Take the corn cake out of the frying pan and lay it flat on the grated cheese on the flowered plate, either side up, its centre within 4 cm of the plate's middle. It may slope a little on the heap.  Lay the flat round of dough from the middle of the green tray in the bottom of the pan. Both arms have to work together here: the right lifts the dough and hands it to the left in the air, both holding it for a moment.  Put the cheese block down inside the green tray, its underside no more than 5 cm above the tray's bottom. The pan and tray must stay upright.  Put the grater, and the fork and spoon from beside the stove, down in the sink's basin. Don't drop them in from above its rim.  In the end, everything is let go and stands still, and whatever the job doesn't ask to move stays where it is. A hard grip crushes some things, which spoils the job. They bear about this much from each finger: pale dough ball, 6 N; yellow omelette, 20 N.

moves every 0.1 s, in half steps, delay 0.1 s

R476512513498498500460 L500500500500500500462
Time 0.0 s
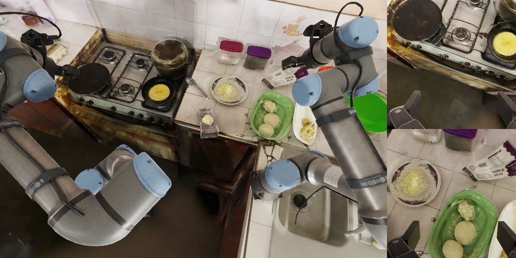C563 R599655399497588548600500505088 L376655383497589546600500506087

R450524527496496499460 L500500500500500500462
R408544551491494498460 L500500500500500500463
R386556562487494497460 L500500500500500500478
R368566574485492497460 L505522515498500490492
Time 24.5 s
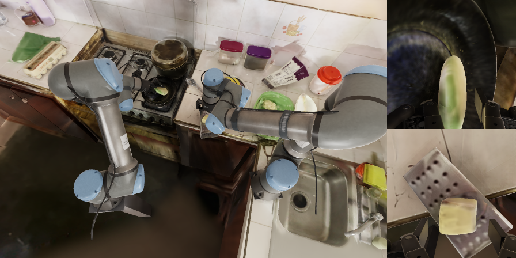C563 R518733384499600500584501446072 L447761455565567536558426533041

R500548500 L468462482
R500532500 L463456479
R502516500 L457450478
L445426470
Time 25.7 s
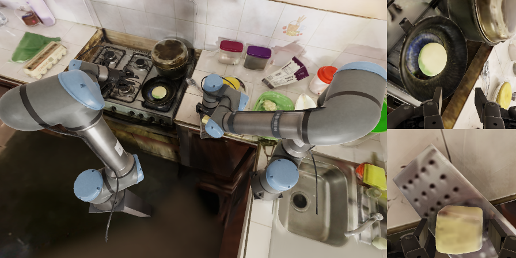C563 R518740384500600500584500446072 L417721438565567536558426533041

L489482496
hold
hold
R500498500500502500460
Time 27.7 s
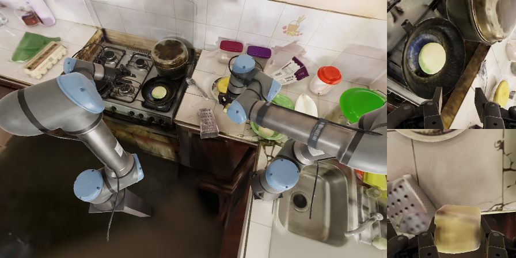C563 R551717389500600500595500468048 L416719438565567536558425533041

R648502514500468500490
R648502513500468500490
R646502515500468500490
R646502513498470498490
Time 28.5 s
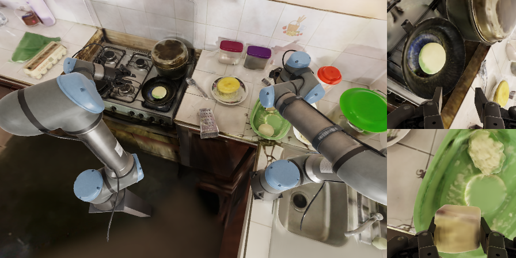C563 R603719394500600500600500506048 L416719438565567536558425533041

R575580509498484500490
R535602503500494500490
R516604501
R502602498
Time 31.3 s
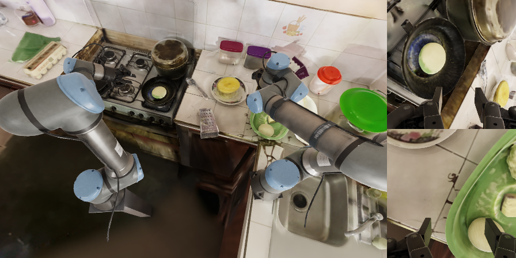C563 R572721395500600500599500513064 L416718438565567536558425533041

R343504502
R343504502
R343504500
R343504500
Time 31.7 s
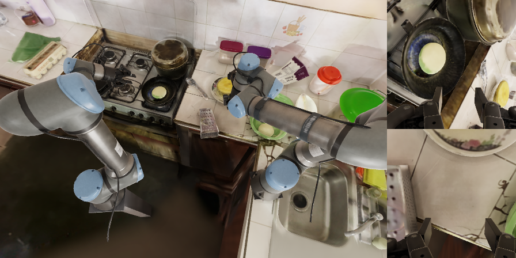C563 R544722395500600500599500513064 L416718438565567536558425533041

R343504500
R371504500
R398504501
R449502500
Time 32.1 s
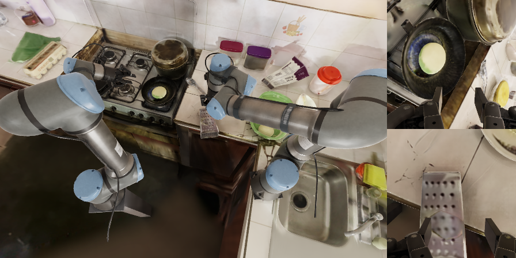C563 R521723395500600500599500513064 L416718438565567536558425533041

R476500501
hold
hold
R498526511500498500524
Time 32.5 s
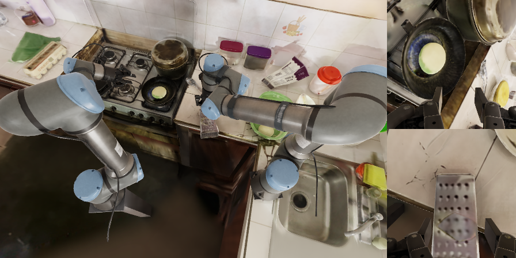C563 R518723395500600500599500513064 L416718438565567536558425533041

R498554521500498500524
R498582529500498500523
R499588527500498500511
R500582518
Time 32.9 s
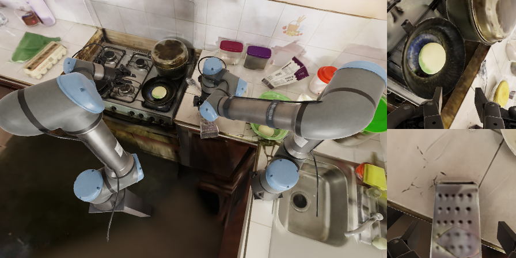C563 R517734399500600500599500514088 L416718438565567536558425533041

R502572510
R502560502
R502556502
R502550500
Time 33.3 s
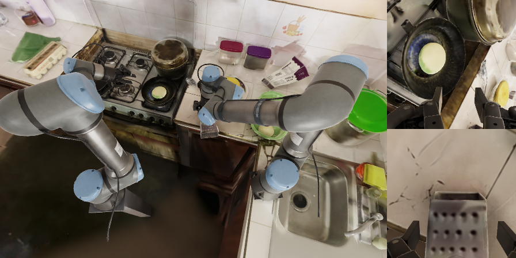C563 R517746400500600500599500515088 L416718438565567536558425533041

R502548500
R502530500
R502514500
hold
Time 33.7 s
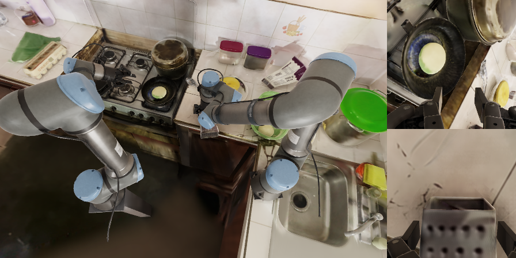C563 R517752400500600500599500515088 L416718438565567536558425533041

hold
R502500500500500500462
R502500500500500500462
R502500500500500500463
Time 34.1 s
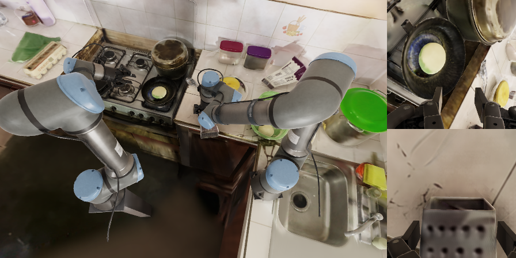C563 R517752400500600500599500515075 L416718438565567536558425533041

R500500500500500500476
R500480500500500500476
R500458500500500500476
R506422501
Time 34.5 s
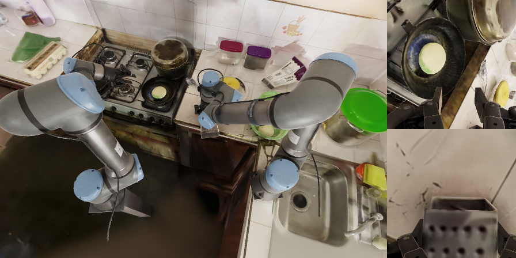C563 R517749400500600500599500515075 L416718438565567536558425533041

R513402502
R527386503500502500490
R537386501500504500490
R578408500500518500490
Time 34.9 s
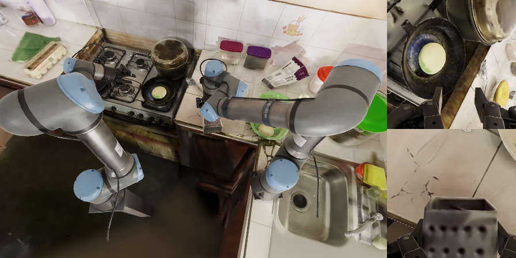C563 R522731400500600500599500514075 L416718438565567536558425533041

R610432500500528502490
R645464499500540500490
R653478497500542500490
R660490496500546500490
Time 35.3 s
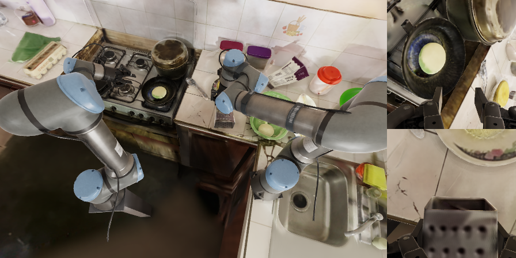C563 R544722400500600500600500493075 L416718438565567536558425533041

R661490498500546500490
R660490496500546500490
R658490494500544500490
R658492486500546500490
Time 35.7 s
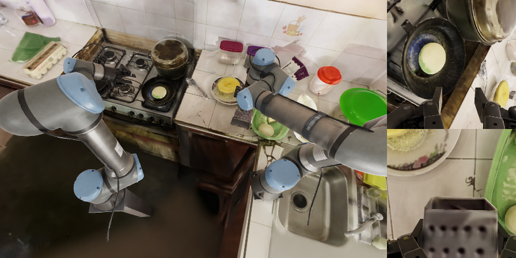C563 R573720399500600500594500465075 L416718438565567536558425533041

R657494478500548500490
R654496462500550500490
R651498451500550500490
R646502433500552500490
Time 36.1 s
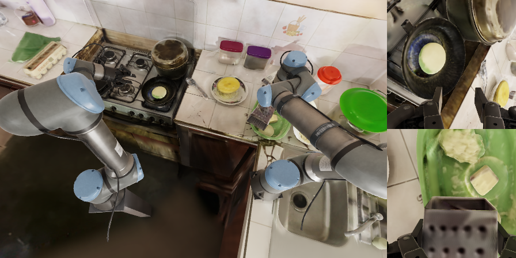C563 R601719393500600500579500439075 L416718438565567536558425533041

R639504422500552500490
R630508406500552500490
R622510399500552500490
R616512390500552500490
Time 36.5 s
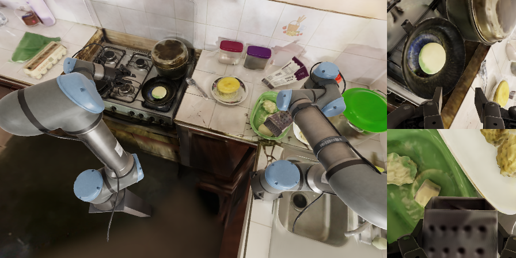C563 R625720378500600500555500416075 L416718438565567536558425533041

R612512387500550500490
R602516381500548500490
R593520377500546500490
R577526370500542500490
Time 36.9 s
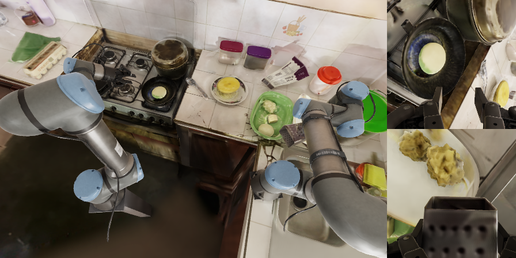C563 R644723357500600500527500404075 L416718438565567536558425533041

R569528367500540500490
R549534363500534500490
R541536361500532500490
R527548364500526500490
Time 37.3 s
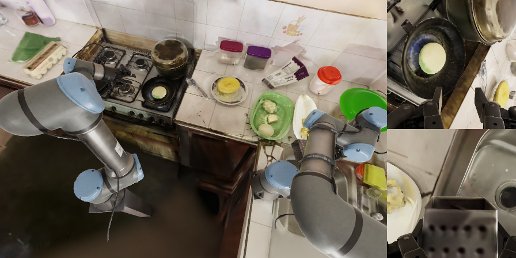C563 R655729332500600500504500400075 L416718438565567536558425533041

R524556370500524500490
R517582396500518500490
R516600417500516500490
R507620456500508500490
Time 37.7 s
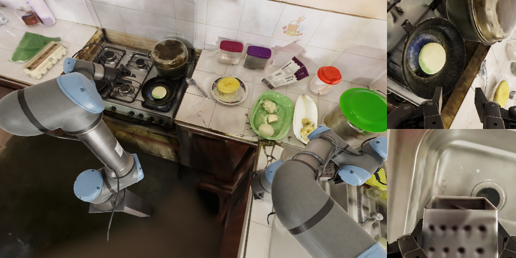C563 R658742312500600500491500400075 L416718438565567536558425533041

R503626475
R499630494
R499628496
R498626500
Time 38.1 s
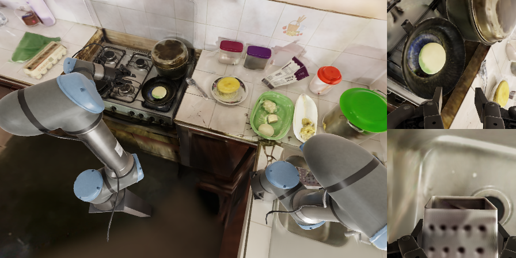C563 R659765309500600500490500401075 L416718438565567536558425533041

R498626500
R498604500
R498580498
R500552500
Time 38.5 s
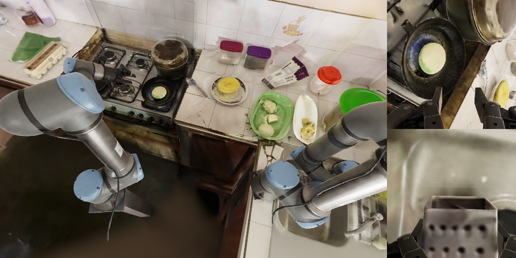C563 R659784309500600500490500401075 L416718438565567536558425533041

R500544500
R500524500
R500510500
hold
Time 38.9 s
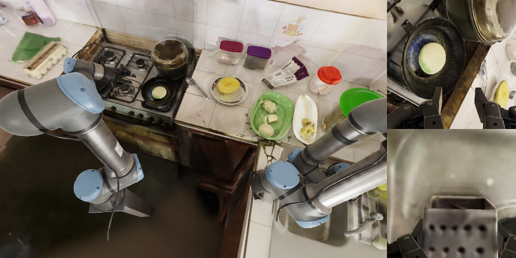C563 R659789309500600500490500401075 L416718438565567536558425533041

hold
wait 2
R500500500500502500514
R500500500500502500513
R500500500500502500513
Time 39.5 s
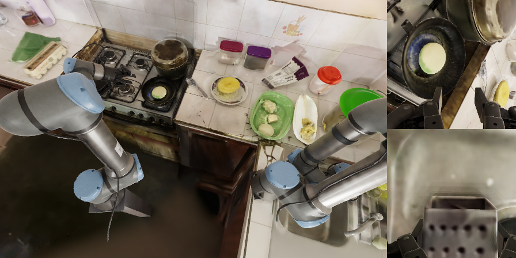C563 R659789309500600500489500401080 L416718438565567536558425533041

R500500500500500500508
R500476500
R500452500
R502422502
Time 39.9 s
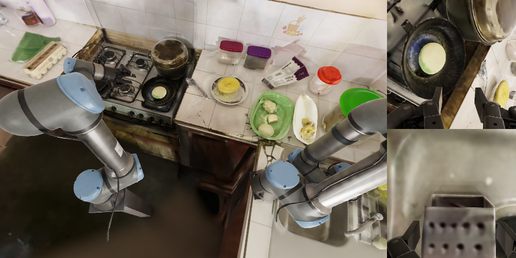C563 R659786309500600500489500401088 L416718438565567536558425533041

R500414502
R502384502
R502362502
R505340503
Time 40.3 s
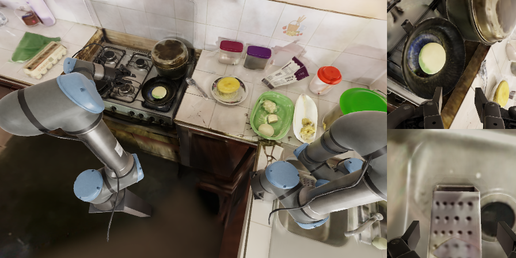C563 R659766309500600500489500401088 L416718438565567536558425533041

R502338502
R499338515502496500500
R493338528502490500500
R476364572500474500500
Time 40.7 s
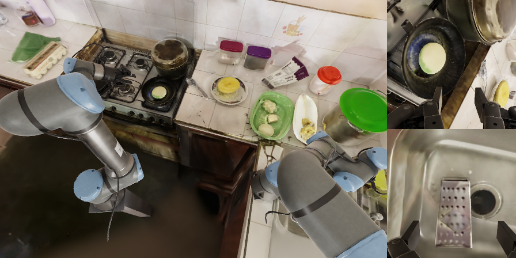C563 R658741310500600500491500400088 L416718438565567536558425533041

R464388605500462498500
R449432641500448500500
R446454652502444500500
R433476659500440500500
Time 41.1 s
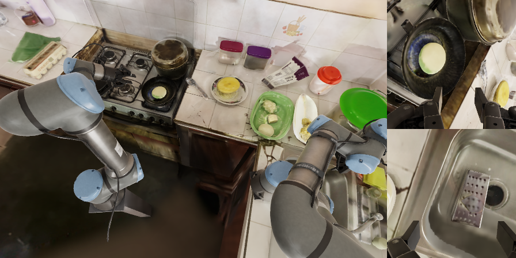C563 R650722332500600500520500402088 L416718438565567536558425533041

R426478656500440500500
R410482647500438500500
R398482639500438500500
R379486625500438500500
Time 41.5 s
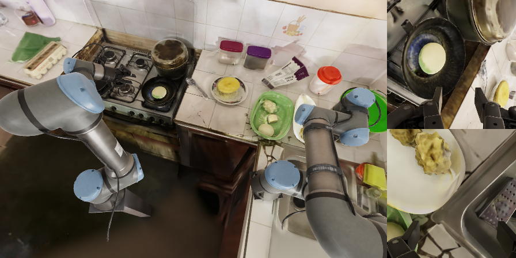C563 R635719359500600500555500417088 L416718438565567536558425533041

R370488612500438500500
R357492597500440500500
R349494588502442500500
R346496583500444500500
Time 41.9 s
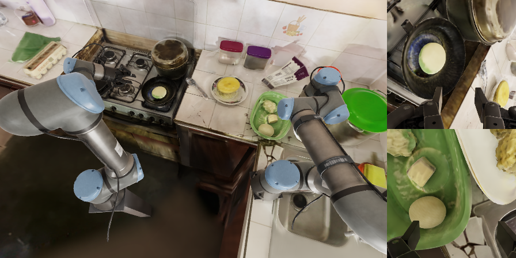C563 R610717377500600500582500443088 L416718438565567536558425533041

R347498580500444500500
R349500582500446500500
R352502584500448502500
R357504587500450502500
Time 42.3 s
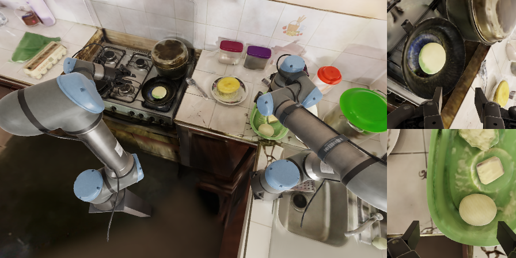C563 R583717391500600500597500474088 L416718438565567536558425533041

R361508588500450500500
R365512589500452500500
R368514591500454500500
R372516594500458500500
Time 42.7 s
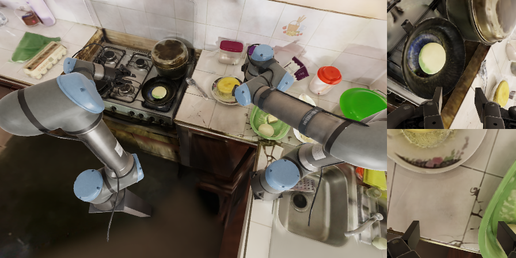C563 R559719407500600499600500504088 L416718438565567536558425533041

R374518593500458500500
R381522596500460500500
R383522596500460502500
R383524598500462502500
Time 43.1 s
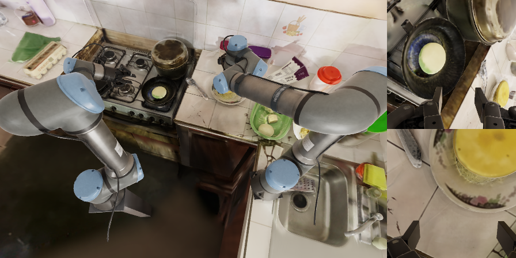C563 R538723424500600500596500529088 L416718438565567536558425533041

R383524598500462500500
R383526598500462500500
R387526595500462500500
R407522576500468500500
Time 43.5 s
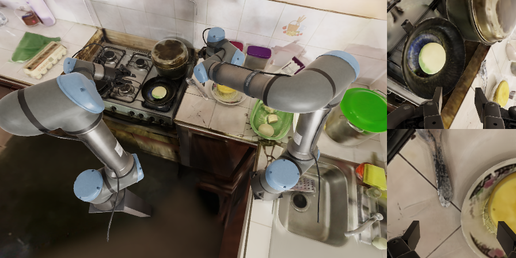C563 R517727442500600500586500551088 L416718438565567536558425533041

R427518560500476500500
R461510530500488500500
R482504514
hold
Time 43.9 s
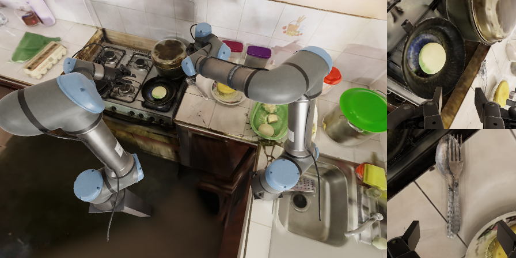C563 R508729450500600500580500560088 L416718438565567536558425533041

hold
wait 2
R507522486500500500463
R517546474500502500463
R527570464500502500463
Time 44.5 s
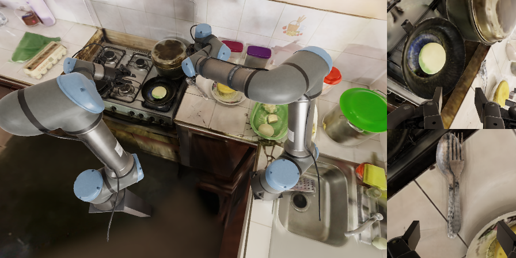C563 R510733447500600500580500560071 L416718438565567536558425533041

R527576464500504500479
R519576474500502500495
R509572486
R501562496
